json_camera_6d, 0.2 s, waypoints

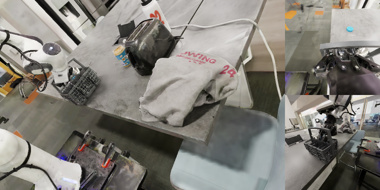R -463 -78 1088, -21 35 91, 48 -77 41, 44. Camera 509, -52 -61 -60
{"arm": {"position": [-0.463, -0.078, 1.088], "rotation": [-0.850, -0.527, 0.007, 0.483, -0.773, 0.413], "gripper": 0.044}}

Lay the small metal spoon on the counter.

{"arm": {"position": [-0.462, -0.082, 1.098], "rotation": [-0.857, -0.514, -0.010, 0.465, -0.782, 0.415], "gripper": 0.040}}
